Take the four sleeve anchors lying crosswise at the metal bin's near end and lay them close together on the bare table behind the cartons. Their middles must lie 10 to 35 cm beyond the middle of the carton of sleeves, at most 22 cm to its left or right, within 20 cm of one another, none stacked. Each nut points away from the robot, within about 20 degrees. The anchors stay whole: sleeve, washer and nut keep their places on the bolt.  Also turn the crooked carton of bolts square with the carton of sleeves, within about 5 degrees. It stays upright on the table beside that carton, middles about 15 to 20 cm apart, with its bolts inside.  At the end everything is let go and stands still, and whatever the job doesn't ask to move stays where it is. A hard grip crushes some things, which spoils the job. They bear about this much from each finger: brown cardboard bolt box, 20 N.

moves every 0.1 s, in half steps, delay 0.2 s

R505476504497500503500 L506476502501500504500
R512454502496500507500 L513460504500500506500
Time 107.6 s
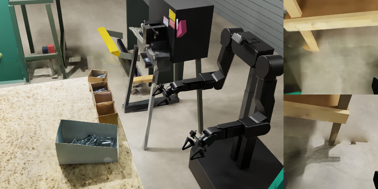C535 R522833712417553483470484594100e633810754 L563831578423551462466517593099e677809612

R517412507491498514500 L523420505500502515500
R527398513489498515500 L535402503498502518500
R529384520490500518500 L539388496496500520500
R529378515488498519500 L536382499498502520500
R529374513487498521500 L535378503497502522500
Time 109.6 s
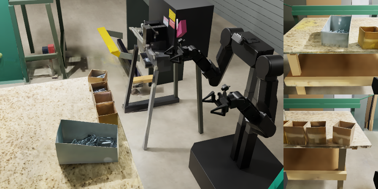C535 R540752722405509471471500596100e631807762 L583752585404508472472501596099e682806603

R501492498
R501496498
hold
hold
hold
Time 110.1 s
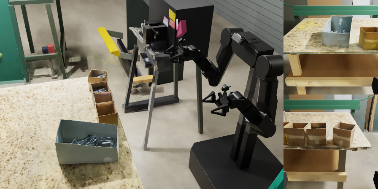C535 R540751722405508471471500596100e630807762 L583752585405507471471501596099e681806603

hold
B505502498
B510503497
B514504496
B518506495
B520506494
B520506494
B520506494
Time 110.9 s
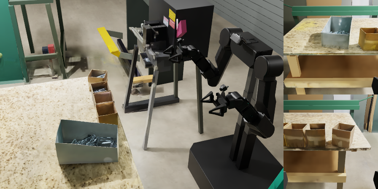C535 R537751722404508472472500596100e628807761 L579752584404507472472501596099e678806601

B520506494
B520507495
B520507495
B520507495
B519506494
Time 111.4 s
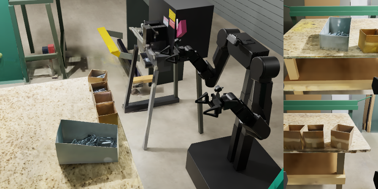C535 R532751721404508473473500596100e623807758 L572752582404507473473501596099e671806598

B519506494
B519506494
B520506494
B520507495
B520507495
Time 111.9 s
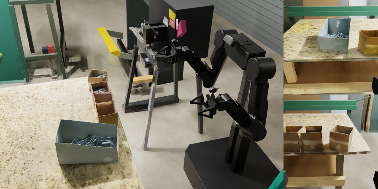C535 R527751720404508475475500597100e619807755 L565752580404507475475501597099e664806595

B520507495
B520506495
B520506494
B520506494
B519506494
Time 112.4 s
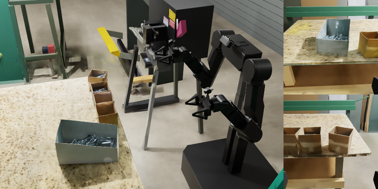C535 R522751718403508476476500597100e614807753 L558752579403507476476501597099e657806592

B519506494
B519507495
B519507495
B520507494
B520506494
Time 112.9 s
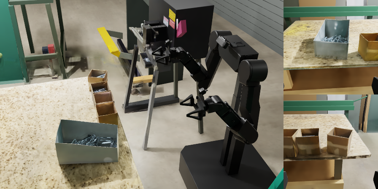C535 R517751717403508477477500597100e610807751 L551752577403507478478501597099e650806589

B520506494
B520506495
B520506495
B520507495
B520507494
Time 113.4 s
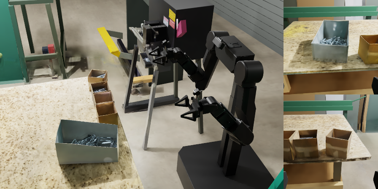C535 R512751716403508479479500598100e605807748 L544752576402507479479501598099e643806586

B519507494
B519507494
B519506494
B519506495
B520506495
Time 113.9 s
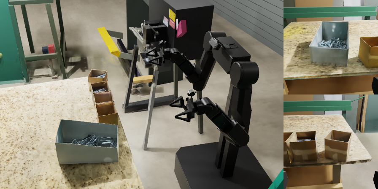C535 R507751715402508480480500598100e601807746 L537752574402507481481501598099e637806583

B520506495
B520507494
B520507494
B520507494
B519506494
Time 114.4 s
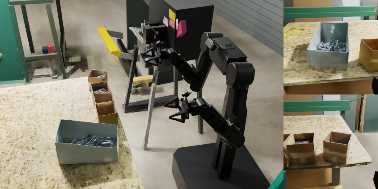C535 R502751715402508482482500598100e596807744 L530752573402507482482501598099e630806580

B519506495
B519506495
B519506495
B520507494
B520507494
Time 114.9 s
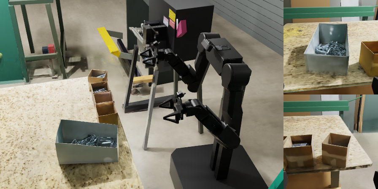C535 R497751714402508483483500599100e592807741 L523752572402507483483501599099e623806578

B520507494
B520507494
B520506495
B519506495
B519506494
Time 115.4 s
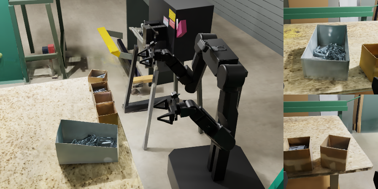C535 R492751713401508485485500599100e587807739 L515752571401507485485501599099e615806575

B519506494
B519507494
B520507494
B520507495
B520507495
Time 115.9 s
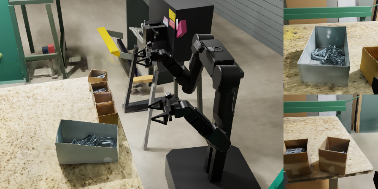C535 R487751713401508486486500599100e582807737 L508752570401507486486501599099e608806573

B520506495
B520506495
B519506494
B519507494
B519507494
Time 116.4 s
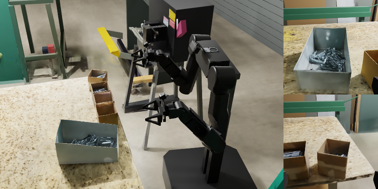C535 R482751712401508487487500599100e578807735 L501752569401507488488501599099e601806570

B519507494
B520507495
B520506495
B520506494
B520506494
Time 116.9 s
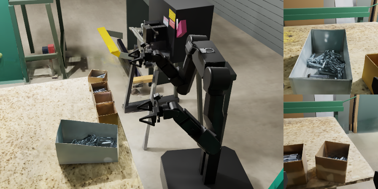C535 R477751711401508489489500599100e573807733 L494752568401507489489501599099e594806568

B519506494
B519507494
B519507495
B519507495
B520507495
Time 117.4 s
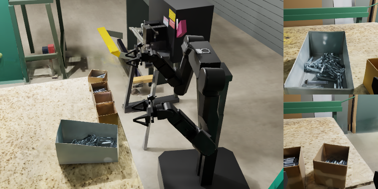C535 R472751711401508491491500600100e568807732 L487752568401507491491501600099e587806566

B520507495
B520506494
B520506494
B519506494
B519507494
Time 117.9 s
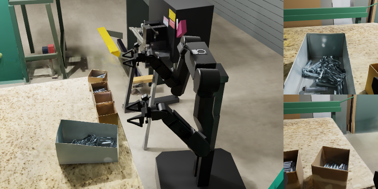C535 R467751711401508492492500600100e563807730 L479752567401507492492501600099e580806564

B519507495
B519507495
B520507495
B520506494
B520506494
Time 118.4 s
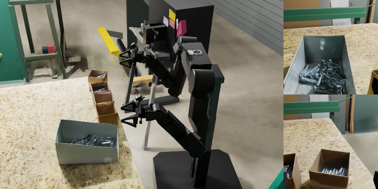C535 R462751710401508493493500600100e559807728 L472752567400507494494501600099e572806562

B519506494
B519507494
B519507495
B519507495
B520507494
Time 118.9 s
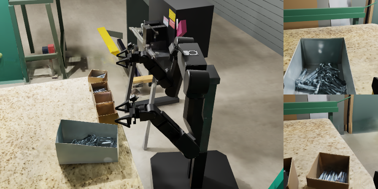C535 R457751710400508495495500600100e554807727 L465752566400507495495501600099e565806560

B520506494
B520506494
B519506494
B519507495
B519507495
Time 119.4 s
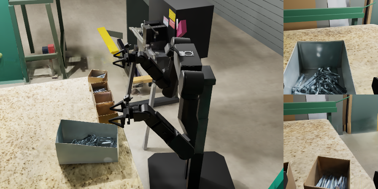C535 R452751710400508496496500600100e549807725 L458752566400507497497501600099e558806558

B519507495
B520507494
B520506494
B520506494
B519506494
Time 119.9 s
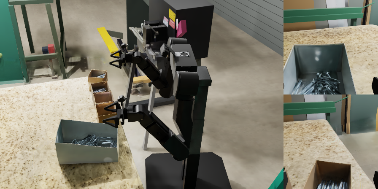C535 R447751710400508498498500600100e544807723 L451752566400507498498501600099e551806557

B519506495
B519506495
B519507495
B520507494
B520507494
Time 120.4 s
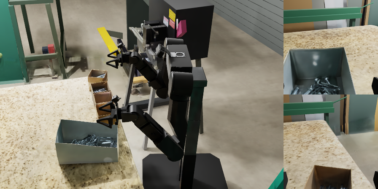C535 R442751710400508499499500600100e539807722 L444752566400507499500501600099e543806555

B520507494
B520506494
B519506495
B519506495
B519506495
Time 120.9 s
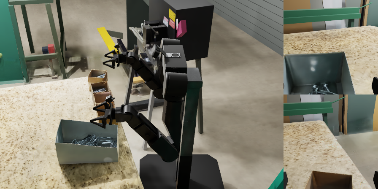C535 R437751710400508501501500600100e534807721 L436752566400507501501501600099e536806554

B519506494
B520506494
B520506494
B515505496
B510503498
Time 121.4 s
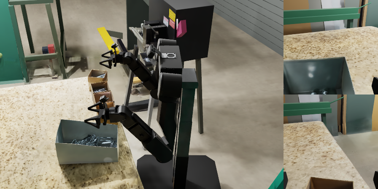C535 R432751710400508502502500600100e530807719 L429752566400507502503501600099e529806552

B505502499
hold
hold
hold
R504502500500496494500 L504502498496504494460
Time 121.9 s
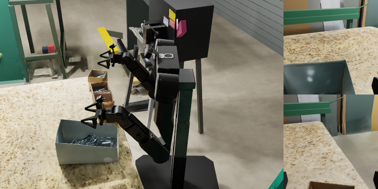C535 R430751710400508503503500600100e527807719 L427752566400507503503501600099e526805551

R508504500498494486500 L508504496492508490460
R514498502496490480500 L516498488486512486460
R520490500496488478500 L522500488484516480462
R522490506498488478500 L526494484478518480477
R520492502496486476500 L526496486478518480493
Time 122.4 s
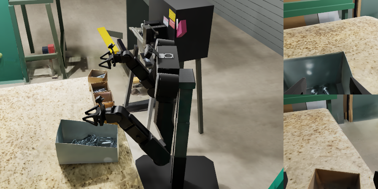C535 R432754709403525495496505600100e525804724 L429753565403520511513507599033e527800542

R520494506496488474500 L526498484478518480500
R520492502494486474500e483450578 L526502488480520478500
R520494504496486474500e492440588 L526506482478516476500
R522502502503484472500 L524508482480516476500
R518500498495484472500 L522510482480518476500e521410422
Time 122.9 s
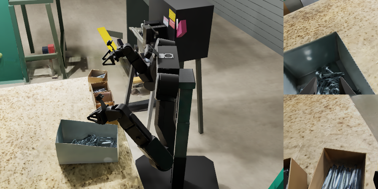C535 R437756710415550480486515598100e521795738 L436753562412542522534521592025e529785522

R518504496493484470500e508400604 L520514476480516474500e524394420
R518506512503488470500e512392602 L522518476475518472500
R516508508501488470500 L522518482479518472500
R510506502496490478500 L520518482481516472500e513386446
R504504504498494484500e505450534 L520516482479518472500e515366446
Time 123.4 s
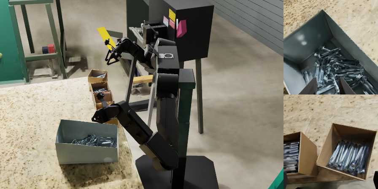C535 R443756708435568466478525594100e522775759 L442754559427563527554528579025e532763506

R502504508500498490500e511448536 L526522475473518469500
R498500512 L520516478479516472500
R498504504 L520514482484516474500e498380478
R498506500e510464522 L516508480484514478500e498370482
R498504500e513452528 L516514478482508478500
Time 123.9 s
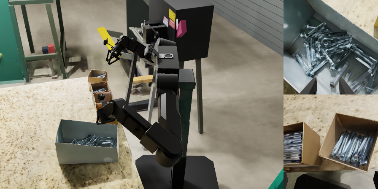C535 R444757709441572464477528593100e523766766 L448756557447581527573527563025e533737497

R504508510506502496500 L510514488492506484500
L512512490492510484500
R500502494e510458520 L510502486490508486500e488360514
Re515440528 L506500482488504490500
R506504508506500496500 L508502482488504488500
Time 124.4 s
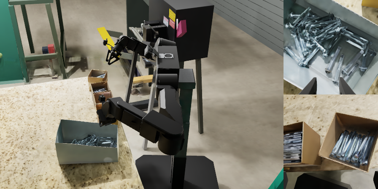C535 R443756708440570461476531592100e524760768 L452759554462590523583522552025e531713496

L506508494496506488500
R500500494e506470512 L506508490494502490500e490476506
R500500494e506468514 L498498494
R502502506
L500504500
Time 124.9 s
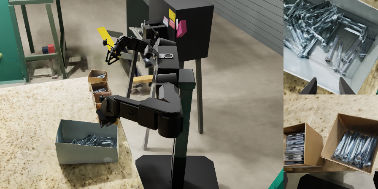C535 R443757709442572463477529593100e525755771 L453758552468593516586521547025e529696499

L498504500
L498504500
L500504498
hold
hold
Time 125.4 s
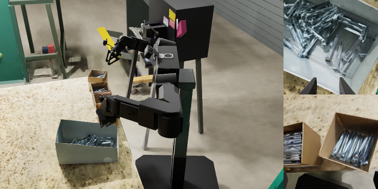C535 R443757709441572463477529593100e526752772 L453759552469594516586520547025e529696499

hold
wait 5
R494504500506496496500
R490508500510492492500
R476506504516488490500
R468510511520486484500e450446509
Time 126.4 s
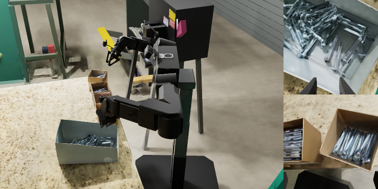C535 R444759707446575463474527593100e523749772 L453759552469594517586519547025e529697499

R460510513522488484500e442444505
R462512519526488480500
R460516509522484480500
R456518499518484482500e432480485
R458516503520486482500e436442491
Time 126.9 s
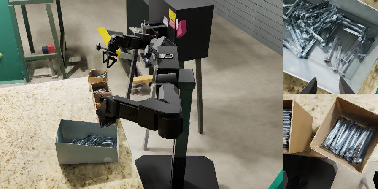C535 R439762708467590472461514591100e511739773 L453759552469594517586519547025e529697499

R462512509524484480500
R464512513524486480500
R464514511522490482500
R470510507516492488500
R476506500512492492500
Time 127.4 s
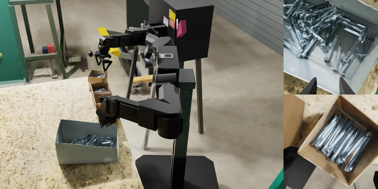C535 R433767709486598487449504586100e497727769 L453759552470594517586519547025e529697499

R480506500510492490500
R476502498512492490500
R474500500510494494500
R478502498510494494500
R478504502512494492500
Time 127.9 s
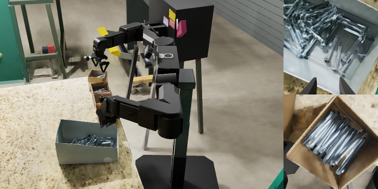C535 R429769708496600495442501581100e490717766 L454759552470594517586519547025e529697499

R480498498508496496500
R484494498
R490496500
R490494500
R490494500
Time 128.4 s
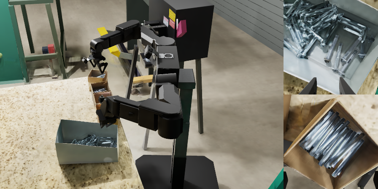C535 R428770709500600500439500579100e485713763 L454759552470594517586519548025e529697499

R490494500
R492494498
R494494498
R496496498
hold
hold
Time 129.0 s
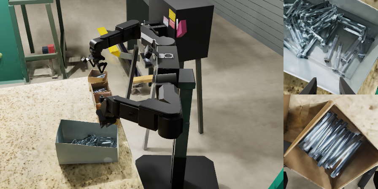C535 R427770709500600500440500580100e485713763 L454759552470594517586519548025e529697499

hold
R502522502
R504544504
R508538504
R512548506e496488496
R508548506e494480494
R508532510
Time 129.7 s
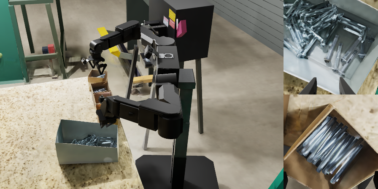C535 R426776708498600499440500580100e484713762 L454759552470594517586519548025e529697499

R500518502
R500520500
R504524500e492484492
R506526500e490480490
R506514504
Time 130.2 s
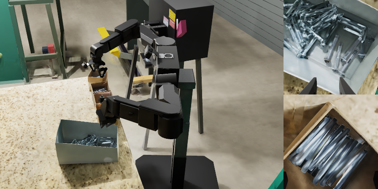C535 R427782709498600499440500580099e483711761 L454759552470594517586519548025e529697499

R506512500500492498500
R506510502500486496500
R506510504502482496500e496484494
R506510506502478498500e496480492
R506510510502472496500
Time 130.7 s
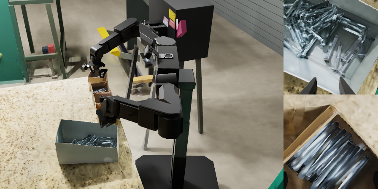C535 R426782708498600499433499574099e482709760 L454759552470594517586519548025e529697499

R504512512502470496500
R502514512504470498500
R500516512504470498500
R500516512504474498500
R500516512504476498500e490490490
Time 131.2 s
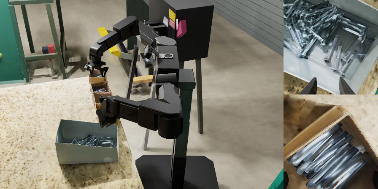C535 R426781709499600498415500552097e481706759 L454759552470594517586519548025e529697499

R500516510504482498500e490490490
R504520510506486496500
R502514510502494498500
R504514510
R504514508
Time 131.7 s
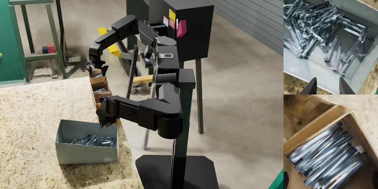C535 R425781709499600498408500539097e480704758 L453759552470594517586519547025e528696499

R504514508
R504514508
R504514508
R504514508
R504514508
R504514508
R504514508
R504514508
R504514508
R504514508
R504512508504496498500 L496508500496506496493
R502512506504492498500 L492518498492514492493
R502510504502490498500 L490528488480520484500
R502510504502488498500 L482526484478524484500
R502508502502488498500 L482532484476528482500
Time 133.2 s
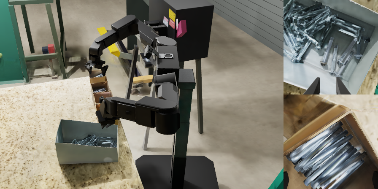C535 R425781710499600498406499535097e480704757 L453763553477595519591514540018e522690502

R502508500502490498500 L480534486476528484500
R504500500502502500500 L480542490478528484500
R504490500502512500500 L480548492482526486500
R506482498498516498500 L482560494488514494500
R506474496492518498500 L484566498494504502500
